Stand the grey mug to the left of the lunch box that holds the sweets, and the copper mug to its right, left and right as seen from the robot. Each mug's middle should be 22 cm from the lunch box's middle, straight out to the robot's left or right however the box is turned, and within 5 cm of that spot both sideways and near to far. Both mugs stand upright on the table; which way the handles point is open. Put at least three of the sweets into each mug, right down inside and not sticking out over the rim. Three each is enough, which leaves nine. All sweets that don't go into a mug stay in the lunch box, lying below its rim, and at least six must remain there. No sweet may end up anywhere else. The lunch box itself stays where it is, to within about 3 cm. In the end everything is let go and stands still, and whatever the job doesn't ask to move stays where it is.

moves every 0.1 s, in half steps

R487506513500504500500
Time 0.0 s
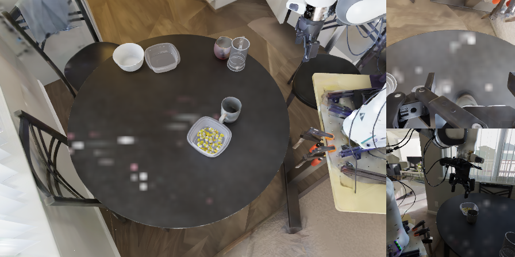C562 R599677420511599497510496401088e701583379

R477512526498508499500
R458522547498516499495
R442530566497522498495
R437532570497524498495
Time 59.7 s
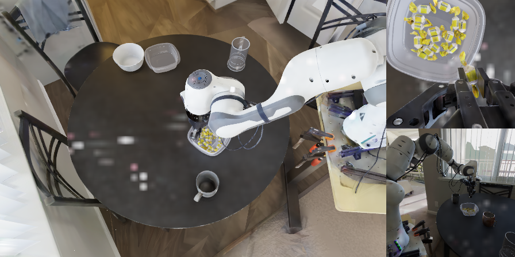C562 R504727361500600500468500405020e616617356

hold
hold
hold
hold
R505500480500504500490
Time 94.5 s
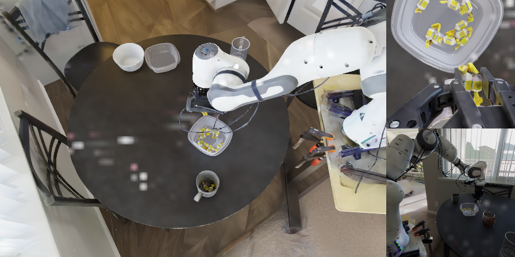C562 R510727387500600500400500506028e616614360

hold
hold
hold
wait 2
R503504518
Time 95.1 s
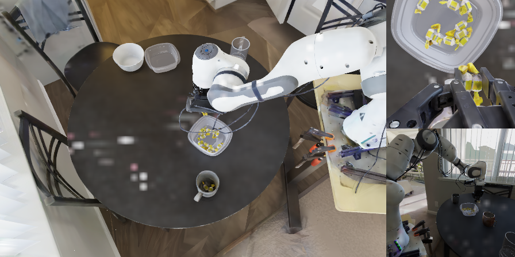C562 R510727387500600500400500506028e616614360

R507504535
R514506562
R519506581
R518506579
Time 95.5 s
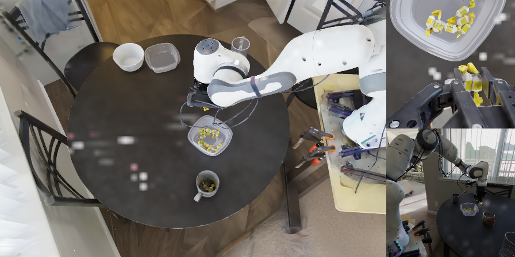C562 R511727393501600501400501508028e616614361

R520506584497494501490
R520506584496494502490
R520506587496494502490
R521508590496494502490
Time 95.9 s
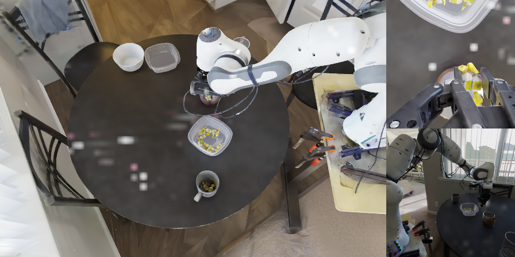C562 R515728408502600502400502509028e615614366

R520508591496494502490
R515508572495494504490
R512526558497494505490
R509542547497494505490
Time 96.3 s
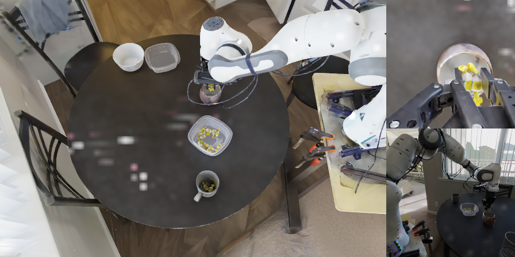C562 R518728420503600502400502508028e614614370

R504562528497494505490
R497572512496494507490
R492570502496496507490
R490562497496496507490
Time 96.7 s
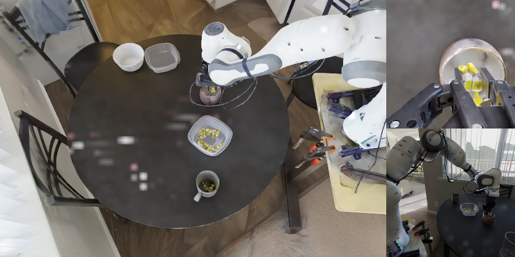C562 R520737423504600502400503508028e612617371

R488550497496496507490
R487540499495496509490
R486532501495496509490
R486528501495496509490
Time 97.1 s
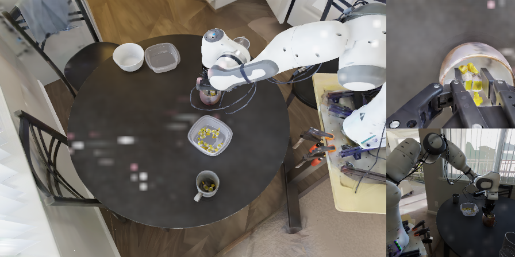C562 R521742422504600503400504508028e610620371

R486524501495496509490
R485524498495496509490
R485526498495496509490
R487526499495496509490
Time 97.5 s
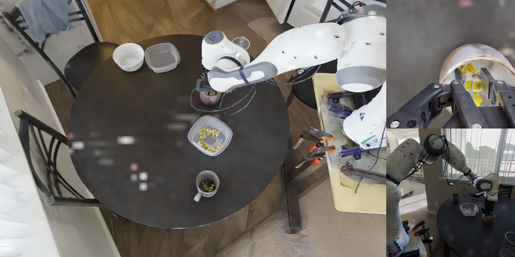C562 R521744422504600503400504508028e610621371

R486522501493496508490
R486516501493496508490
R483512501494496510490
R481510500494496510490
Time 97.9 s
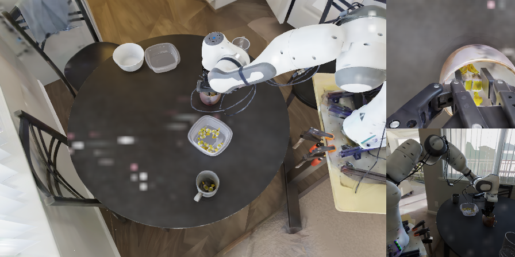C562 R521746422504600503400504508028e609622371

R482508499495496509490
R485508498495496509490
R488508500496496507490
R492504502497498505490
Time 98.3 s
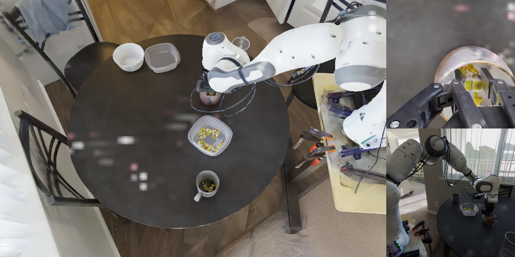C562 R519747422501600501400501506028e609622372

R497502501
hold
hold
hold
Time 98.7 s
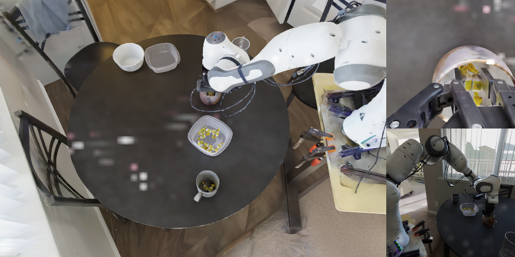C562 R519747422500600500400500506029e609622373

hold
hold
hold
R500498500500500500514
R500498500500500500507
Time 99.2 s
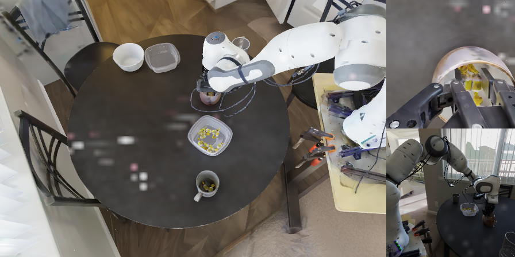C562 R519747422500600500400500506032e609622373

R500498500500500500507
hold
hold
hold
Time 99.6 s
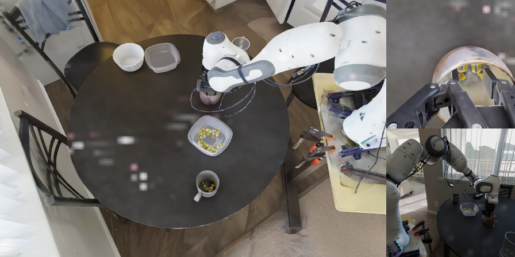C562 R519747422500600500400500506035e609622373

hold
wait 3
R502480501
R503462502
R504424500
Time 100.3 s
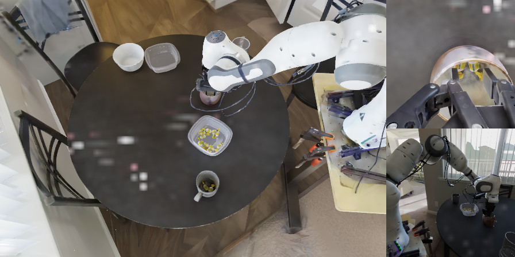C562 R518745423498600500400498506035e610621373

R509392496
R510406464500506496500
R510432433500514496500
R511466408500522496500
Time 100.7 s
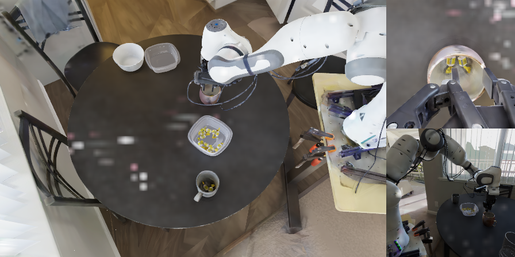C562 R515731418496600499400496509035e614615371

R517492429504518493500
R516504430504522493489
R511508434505524496489
R506506427505528499492
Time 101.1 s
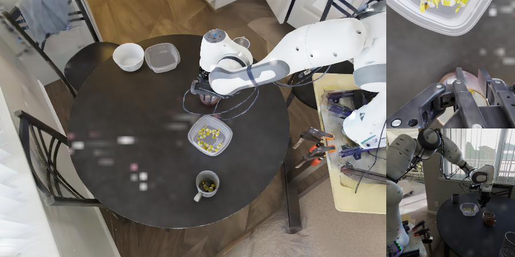C562 R514732405497600499402497517024e615614365

R507504446505524499500
R503504441505524499500
R499506436504526500500
R495508427506530501500
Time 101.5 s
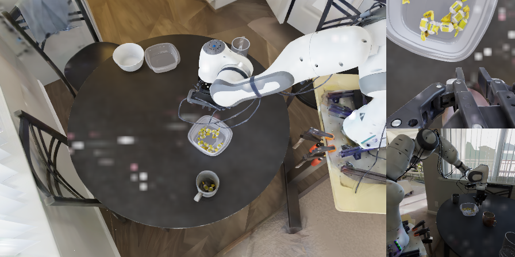C562 R513732394496600499404497527024e616614360

R498508445506524501500
R496514441506526501500
R492522439505528503500
R488528430505530503500
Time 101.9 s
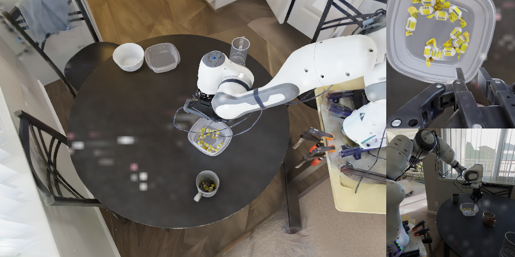C562 R511732382495600500407495538024e617614355

R490526450506524501500
R489544456506518501500
R486560461506516501500
R482564468506514501500
